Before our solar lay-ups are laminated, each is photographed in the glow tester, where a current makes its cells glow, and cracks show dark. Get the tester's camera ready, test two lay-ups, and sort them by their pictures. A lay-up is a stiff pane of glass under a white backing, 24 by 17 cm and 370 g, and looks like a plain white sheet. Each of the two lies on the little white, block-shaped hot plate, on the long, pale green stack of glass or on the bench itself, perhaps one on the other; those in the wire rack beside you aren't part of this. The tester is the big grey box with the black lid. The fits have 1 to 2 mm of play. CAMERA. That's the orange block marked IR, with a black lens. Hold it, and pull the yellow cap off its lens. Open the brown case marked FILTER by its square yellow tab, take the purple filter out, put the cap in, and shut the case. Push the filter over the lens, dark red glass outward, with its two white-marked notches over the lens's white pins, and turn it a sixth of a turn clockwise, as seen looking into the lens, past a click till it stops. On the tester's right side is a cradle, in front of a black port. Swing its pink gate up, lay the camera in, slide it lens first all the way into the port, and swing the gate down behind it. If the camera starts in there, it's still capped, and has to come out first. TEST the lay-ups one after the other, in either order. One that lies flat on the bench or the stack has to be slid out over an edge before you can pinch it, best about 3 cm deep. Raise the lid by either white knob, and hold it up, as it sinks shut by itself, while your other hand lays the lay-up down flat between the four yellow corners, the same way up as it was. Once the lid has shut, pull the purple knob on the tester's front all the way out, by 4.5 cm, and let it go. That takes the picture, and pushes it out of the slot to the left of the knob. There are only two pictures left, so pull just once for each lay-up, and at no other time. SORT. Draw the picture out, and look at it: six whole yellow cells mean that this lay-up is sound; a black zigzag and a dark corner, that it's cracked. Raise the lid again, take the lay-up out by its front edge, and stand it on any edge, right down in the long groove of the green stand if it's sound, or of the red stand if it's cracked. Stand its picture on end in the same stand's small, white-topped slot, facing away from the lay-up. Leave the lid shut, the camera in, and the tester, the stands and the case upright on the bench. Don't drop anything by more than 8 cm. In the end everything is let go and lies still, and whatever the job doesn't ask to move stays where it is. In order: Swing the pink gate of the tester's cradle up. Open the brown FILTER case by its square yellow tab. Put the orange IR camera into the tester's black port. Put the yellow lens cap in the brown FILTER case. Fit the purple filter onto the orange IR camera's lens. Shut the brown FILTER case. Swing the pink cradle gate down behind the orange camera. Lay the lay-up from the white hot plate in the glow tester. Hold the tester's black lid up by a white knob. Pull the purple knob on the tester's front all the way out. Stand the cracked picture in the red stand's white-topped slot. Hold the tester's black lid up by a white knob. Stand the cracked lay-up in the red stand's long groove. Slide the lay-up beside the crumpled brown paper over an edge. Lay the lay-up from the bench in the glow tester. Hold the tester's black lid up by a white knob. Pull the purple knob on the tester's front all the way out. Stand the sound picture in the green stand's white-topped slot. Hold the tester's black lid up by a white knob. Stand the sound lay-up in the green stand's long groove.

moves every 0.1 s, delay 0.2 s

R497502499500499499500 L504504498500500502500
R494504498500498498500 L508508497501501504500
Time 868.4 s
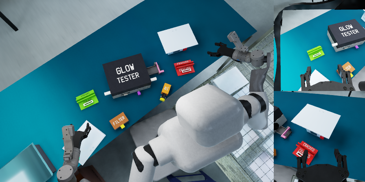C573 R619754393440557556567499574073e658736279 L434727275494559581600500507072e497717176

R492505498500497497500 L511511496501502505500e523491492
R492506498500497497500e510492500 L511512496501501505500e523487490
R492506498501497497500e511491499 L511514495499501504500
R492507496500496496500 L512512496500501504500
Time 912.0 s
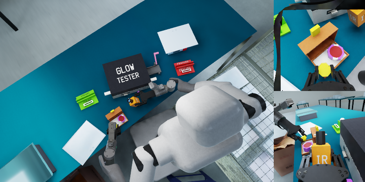C573 R498792317407507464465512593046e621741321 L468806281501568573600501497032e500715175

L500504501
L500504503
L501504503
L501504502
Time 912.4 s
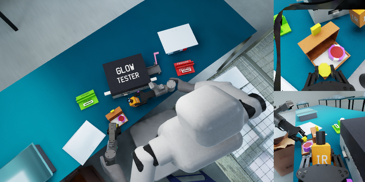C573 R498792317407507464465512593046e621741321 L468808282500566575600501499032e501716175

L500505502
L500505502
L500504501
L500504501
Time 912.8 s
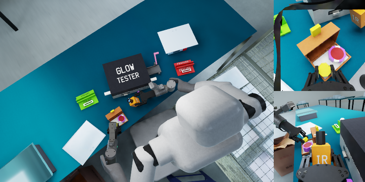C573 R498792317407507464465512593046e621741321 L468809283500566575600501499032e501718176

L500504501
L501503501
L501503501
L501504501
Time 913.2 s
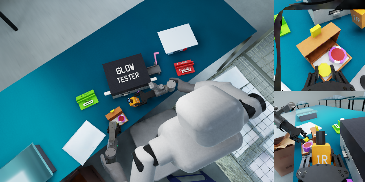C573 R498792317407507464465512593046e621741321 L468809284500566575600501499032e501719177

L502505501
L502505501
L503506501
L503506499
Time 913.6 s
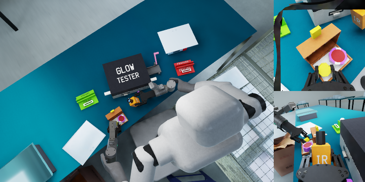C573 R498792317407507464465512593046e621741321 L468809285500566575600501499032e501719177

L502506498
L502506497
L502506497
L502506497
L502506497
L502506497
L502506497
L502506497
L502506497499500499514
L502506497499500499508
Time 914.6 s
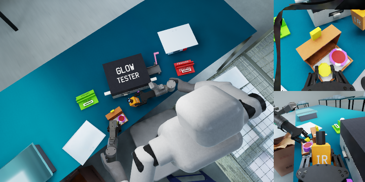C573 R498792317407507464465512593046e621741321 L468809286499565576600501499032e501720177

L502505497499500499506
L501503498
L501503498
L501503498
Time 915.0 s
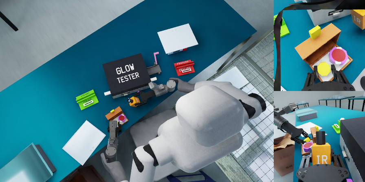C573 R498792317407507464465512593046e621741321 L469810286500565576600501499038e501720177

L501494490
L502486481498500500500
L504480486495500500506
L507478496492500500505
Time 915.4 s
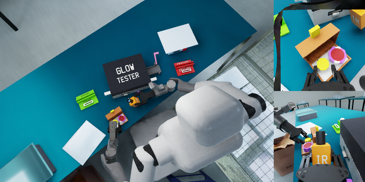C573 R498792317407507464465512593046e621741321 L469809285500566575600500499039e501719177

L508485505493501501510
L508494508495501501507
L508500508495500500505
L508500508496500500500
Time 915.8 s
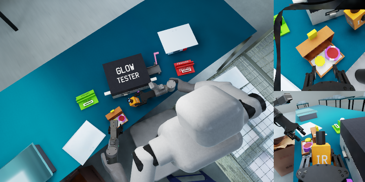C573 R498792317407507464465512593046e621741321 L471802282500573569600501499048e501713173

L507500507497501500500
L507501506497501500500
L505501506497500500506
L505501505497500500506
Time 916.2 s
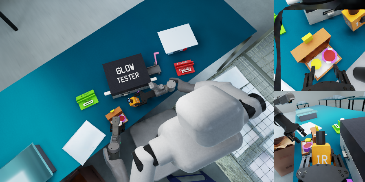C573 R498792317407507464465512593046e621741321 L474802284500577564600500499051e500715175

L504501505
L504502504498500500500
L504502503
L504501504498500500500
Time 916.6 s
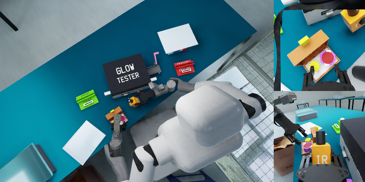C573 R498792317407507464465512593046e621741321 L476803286500579561600500500056e499717176

L503501503
L503500503
L503501502499501501500
L503502502498501500500
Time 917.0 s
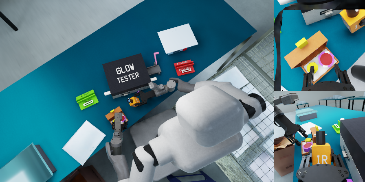C573 R498792317407507464465512593046e621741321 L477803287500580560600500500056e498718177

L503501503
L502501503499500500500
L503501502
L503501502498500500500
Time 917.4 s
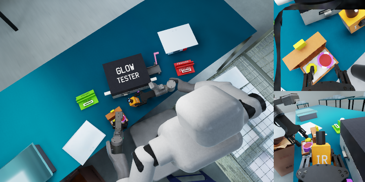C573 R498792317407507464465512593046e621741321 L478803288500581559600500499056e497719178

L503501502
L502500504
L502501502498500501500
L502501501
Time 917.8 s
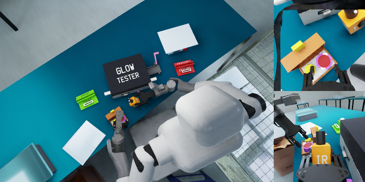C573 R498792317407507464465512593046e621741321 L479804288500582557600500500056e497721178

L502500502
hold
hold
hold
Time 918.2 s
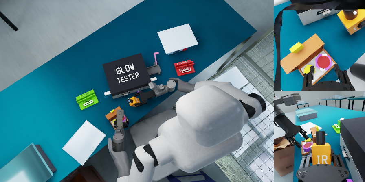C573 R498792317407507464465512593046e621741321 L479804289500583556600501500056e497722179

hold
L500503502
L500506505
L500507505
L500506505500499499500
L500505504
L500506503
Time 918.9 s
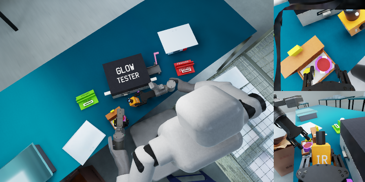C573 R498792317407507464465512593046e621741321 L479805291500583556600501500056e496724181

L500506502
L499506501
L499506500
L499506499
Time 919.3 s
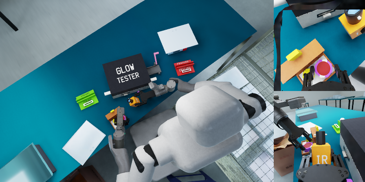C573 R498792317407507464465512593046e621741321 L480806293500582557600500500056e496726182

L500504501
L500504502
L500503501
L500503501
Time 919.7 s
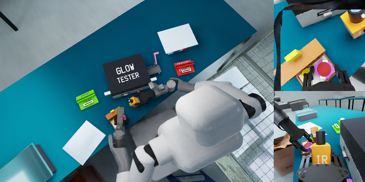C573 R498792317407507464465512593046e621741321 L479808293500583556600500500056e496727183

L500503501
L500503501
L500503501
L500504501
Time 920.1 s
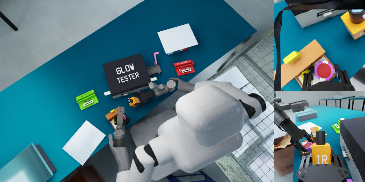C573 R498792317407507464465512593046e621741321 L480809294500583556600500500056e496727184

L500504501
L499503501
L499503502
L500503501
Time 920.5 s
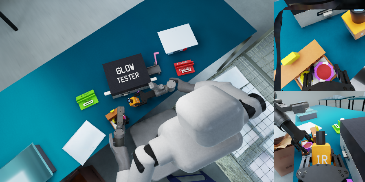C573 R498792317407507464465512593046e621741321 L480810295500583556600500500056e496728185

L500503500500499500469
L500503499500499500469
L500501498500499500478
L501501498500500500478
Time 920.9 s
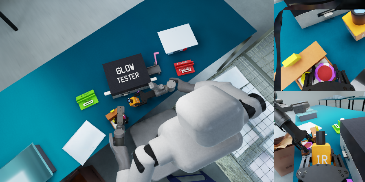C573 R498792317407507464465512593046e621741321 L479810295499583556600500500048e496729185

L501501498499500499478
L501501498
L500501498
L500501498
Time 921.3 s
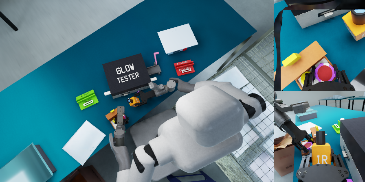C573 R498792317407507464465512593046e621741322 L479810295499583556600500501048e496729185

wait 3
R506498500505501501490 L500496499
R512497500510503503490 L500491499
R516497501510504503490 L500488501
R514498500508503502490 L500486501
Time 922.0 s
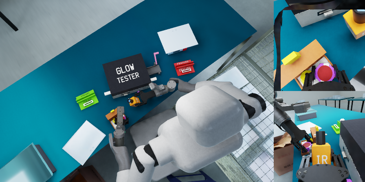C573 R499792317407508465466507594046e623741322 L480809294500583555600499501048e496728184

R512497500508502502490 L500484498502500500490
R511497500508503502490 L501483497
R512498500508503503490 L501484496
R508499499505501502490 L501489498
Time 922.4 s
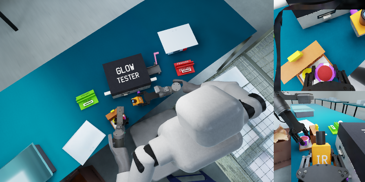C573 R504791318405509471470494595046e630740321 L480804293500583556600499501048e497726183

R508500501505502501490 L504492503504499498490
R509498502507503502490 L509492507508499495490
R512499502508503502490 L511491507509499494490
R511498502508503502490 L510493505507498495490
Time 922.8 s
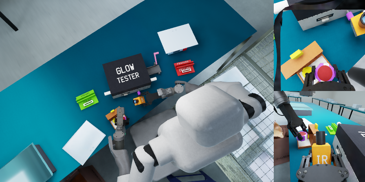C573 R507790317404509474473484595046e634739320 L482800293502581559600497501048e498724180

R510499503508503502490 L510493506507498495490
R509499503508503503490 L511492507508499494490
R509500504508503503490 L510492506508499494490
R510500503507503502490 L510493506507498495490
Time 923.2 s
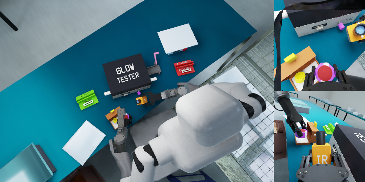C573 R511790318403509479478472593046e639738319 L487797296507573568599488502048e502722179

R509501504507503502490 L510493507507498495490
R508501505508502502490e507502491 L512493507508498494490
R508502506508503502490e506502491 L512493507508499494490
R508502507507504502490 L513493506507499494490
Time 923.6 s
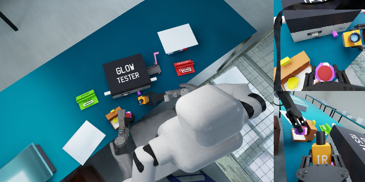C573 R514790319402508484482462591046e641737317 L490794298511566575598481503048e506721178

R506502503504502501490 L508495504505499496490
R505501504504502502490 L508496505505499496490
R506502505506502502490 L510494507506499496490
R506503505507502501490 L512492508506499495490
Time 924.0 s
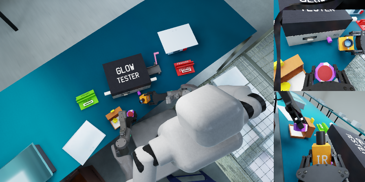C573 R516791321401506488486452587046e643738315 L495792301514557581596473502048e509721177

R506503506507502502490 L512492509506499495490
R507503506506503502490 L511493508506499496490
R506503505505503501490 L511492509506499496490
R505503504505502501490 L511492509506499496490
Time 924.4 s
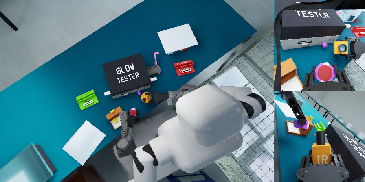C573 R518792322401505491490444582046e644738314 L499789303517549585594467501048e512722178

R505502506506502502490 L511491509506499496490
R505502505506502502490 L511492509506499496490
R504502504505502501490 L510492508506499496490
R504502504504502501490 L509493508505499496490
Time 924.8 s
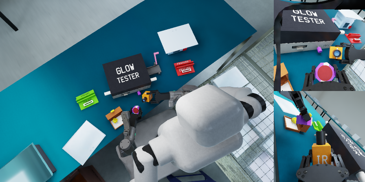C573 R520793324400503494493437577046e644738312 L503786306518541589592462499048e514723178

R503502504503502501490 L507495506503499497490
R502501502 L506494506503499498490
L506494506504499498490
L506495506504499498490
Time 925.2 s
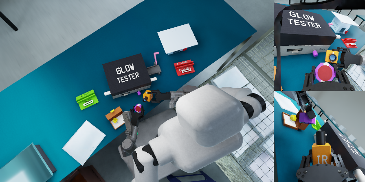C573 R521794325400502496496433574046e644739312 L507784308519536591590457498048e516724179

L505496506503500498490
L505495505503500498490
L504495505503499498490
L504496504
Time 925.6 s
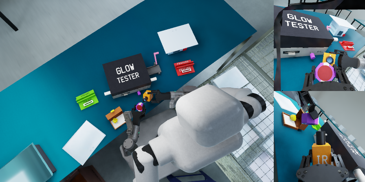C573 R521794325400502497496433574046e645739311 L509783310519532593589455497048e517724180

L504496504502500499490
L503495504
L503496504502500499490
L503496504
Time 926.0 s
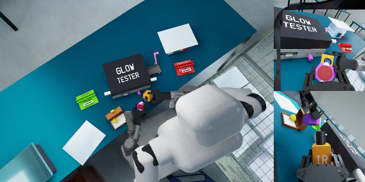C573 R521793325400502497496433574046e645739311 L510782311519529594588454496048e518725180

L503496504502499499490
L502496504
L502497504502499499490
L502497503
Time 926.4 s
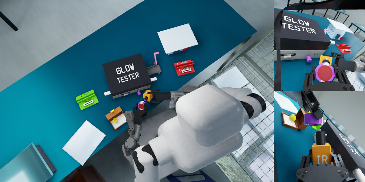C573 R522793325400502497496433574046e645739311 L511781312520527594588452496048e519725181

L503497503502500499490
L502497503
L502497504502500499490
L502496504
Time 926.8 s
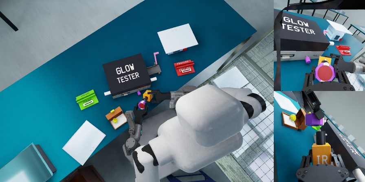C573 R522793325400502497496433574046e645739311 L512781312519526595587452495048e520725181

L502496503502500499490
L502497503
L501498503
L501498502
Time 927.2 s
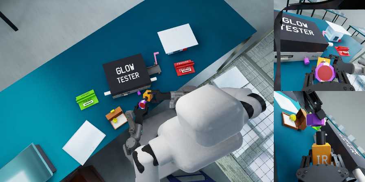C573 R522793325400502497496433574046e645739311 L513780313520524595587451494048e520726181

L500498502
L500498501
L500498501
L500498501
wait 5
L500500502
L500500503
L500501503
L500501503
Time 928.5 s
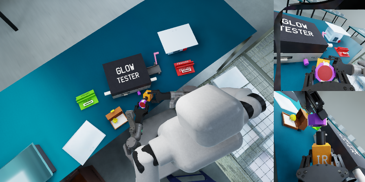C573 R522793325400502497496433574046e645739311 L513779314520523595587451494048e520726182

L500502503
L499502502
L499502502
L500502502500499500490
